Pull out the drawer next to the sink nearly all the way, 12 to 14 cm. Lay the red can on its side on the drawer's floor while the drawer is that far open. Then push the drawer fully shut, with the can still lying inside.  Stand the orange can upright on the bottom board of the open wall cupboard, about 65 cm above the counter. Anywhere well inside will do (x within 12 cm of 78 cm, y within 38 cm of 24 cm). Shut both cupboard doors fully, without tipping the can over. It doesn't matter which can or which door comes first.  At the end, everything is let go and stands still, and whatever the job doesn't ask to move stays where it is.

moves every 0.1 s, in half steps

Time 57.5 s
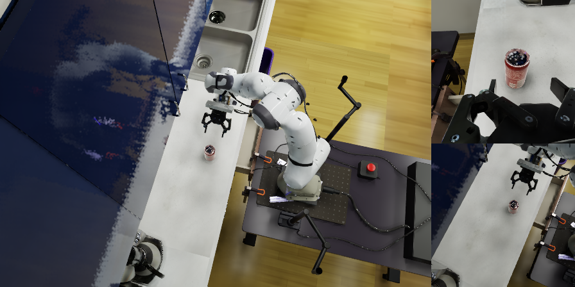C569 R499899414477556421404501528088e561776396

R500496500
hold
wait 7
R496506488e494500495
R484524457498498501500e475504481
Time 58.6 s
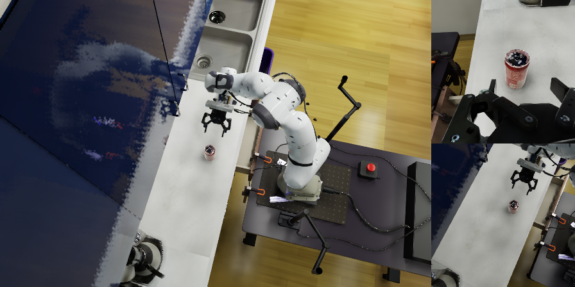C569 R499898414477556420404501528088e560777396

R472546421e454508460
R463564390e435512439
R467570384504500505500e431510427
R478562409506502505500e446506433
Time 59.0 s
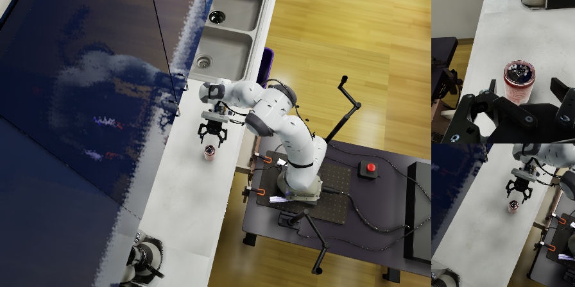C569 R494905399480553418403503526088e553778390

R491544452509504505500e472500454
R499524486509506505500
R502510506508506507500
R502506509506508508500
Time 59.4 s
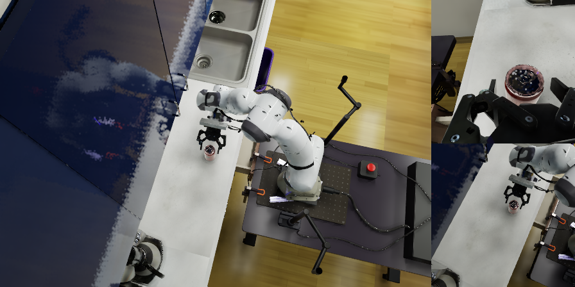C569 R493909395481555418403504525088e549779386

R501506504506506508500
R499506498505506506500
R500504497505504504500
R501502494
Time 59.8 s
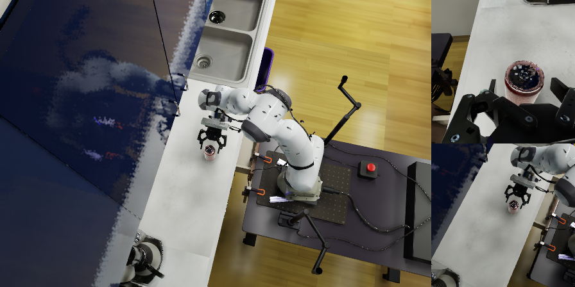C569 R493910396478555420404501528088e549779386

R499498496
R498494497
R500494500
R501496502
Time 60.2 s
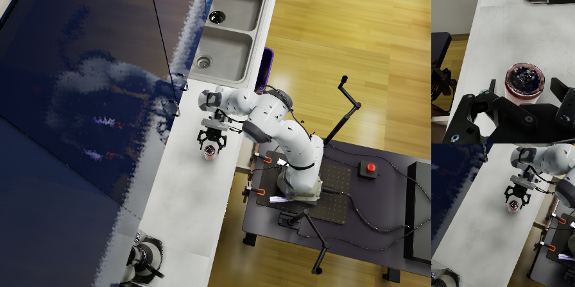C569 R493909395477556420404500528088e549778385

hold
hold
hold
hold
R500502500500500500460
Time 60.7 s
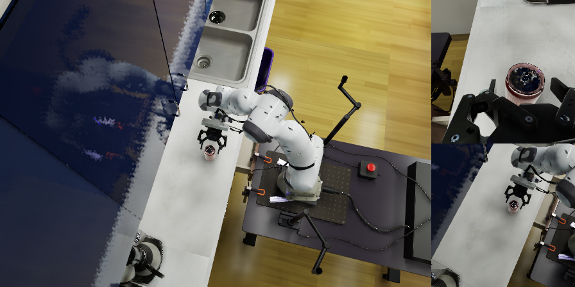C569 R493909395477556421404500528087e550778385

R500502500500500500460
R500502500500500500460
R498502501500500500460
R498502501500500500460
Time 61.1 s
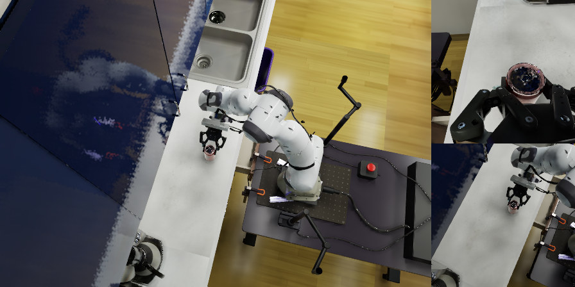C569 R493909395477556421404500528058e550778385

R498502501500500500460
R498502501500500500460
R498502501500500500460
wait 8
R504484502
R510466503
R526432511500496500490
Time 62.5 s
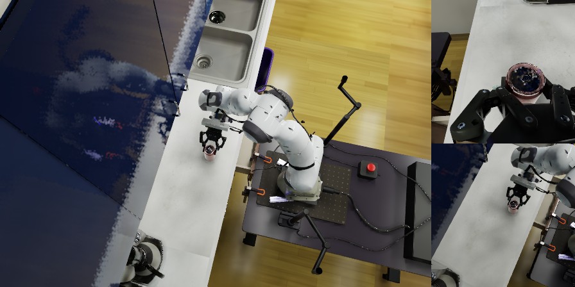C569 R493909395477556421404500528058e551777385

R541398517501494502490
R570388542503476508490
R592388561504458512490
R605416578505444516490
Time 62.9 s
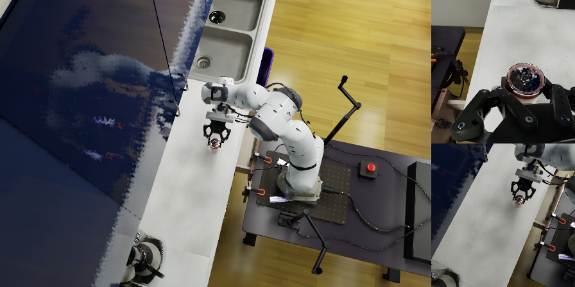C569 R502898403485560421401495515058e556773385

R603448592506436518490
R601474599508430517490
R598488601508428517490
R596496603507426515490
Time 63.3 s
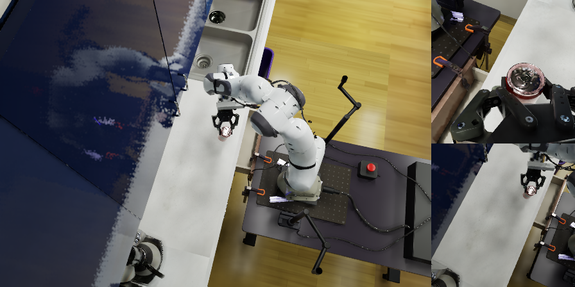C569 R516896417504566425403485482058e558774388

R596496605507426515490
R597494607508426514490
R597492610508426514490
R597490610508426514490
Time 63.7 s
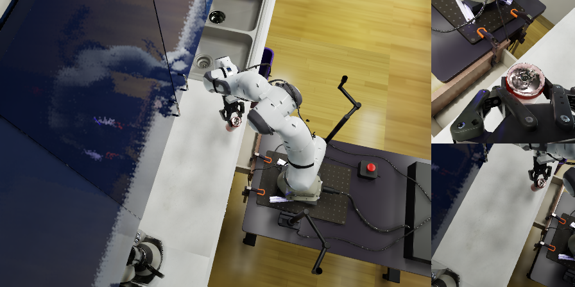C569 R530898433524572435418479447058e556776392

R595492614511426514490
R596494615512428516490
R596494615512428516490
R600500607512430516490
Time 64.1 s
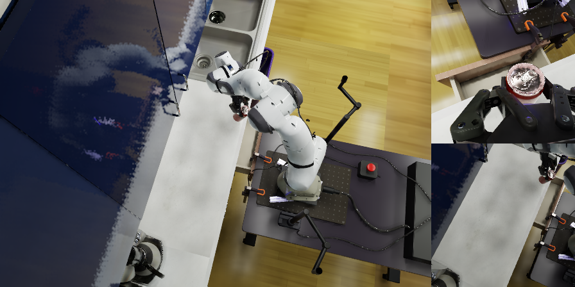C569 R542900450538579452445478420058e557777393

R607506600509430515490
R610528562506444511490
R613544529503456508490
R598550496501470502490
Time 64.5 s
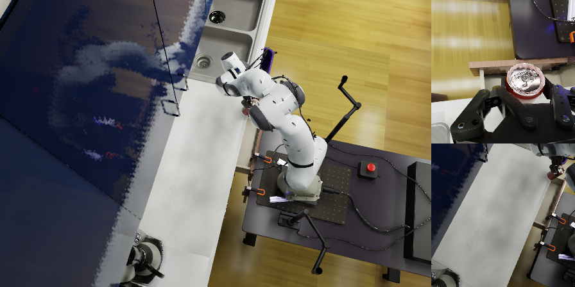C569 R557907462544584467470480407058e559776394

R584550478499480498490
R559532475499488498490
R544520482499492498490
R531504491
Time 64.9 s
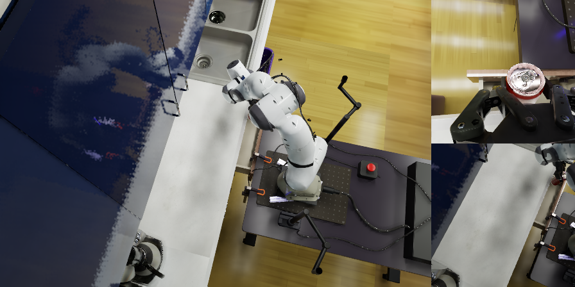C569 R564915458546583469474479406058e559776395

R524494499
R520488503
R516486505
R516486505
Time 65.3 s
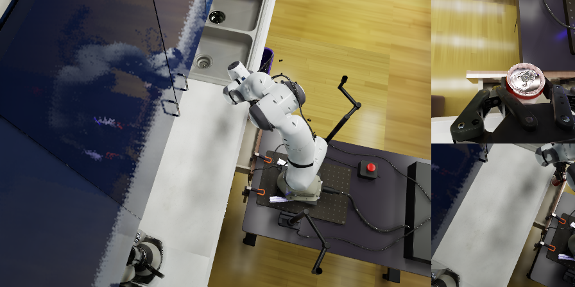C569 R565915458546583470475479405058e559776395

R515486503
R511488501
R506490498
R501492494
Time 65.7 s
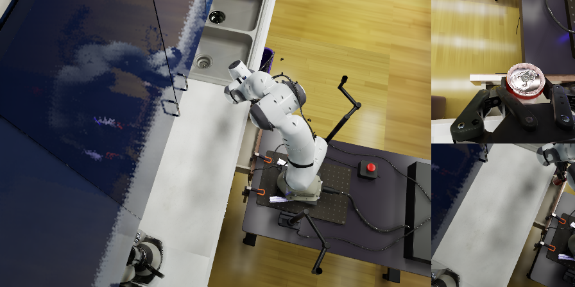C569 R567914459547583470476480405058e559776395

R498494494
R498496494
R499496496
R499498496
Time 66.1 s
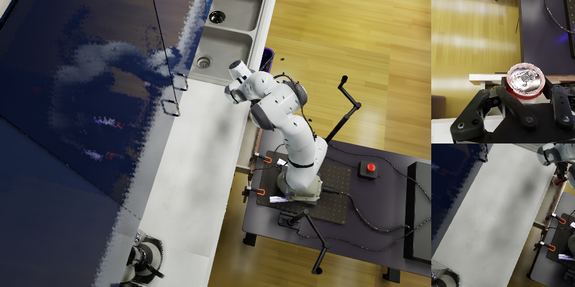C569 R567913458547583470476480405058e560775394

hold
hold
hold
hold
